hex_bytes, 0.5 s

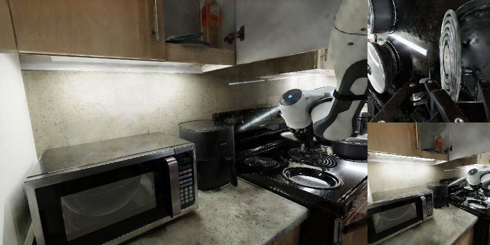R 543 261 759, 55 69 47, -50 73 -47, 44. Camera 455, -1 15 99, 100 5 0

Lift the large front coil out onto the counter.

7FF7FE7F98037F77E8FF3
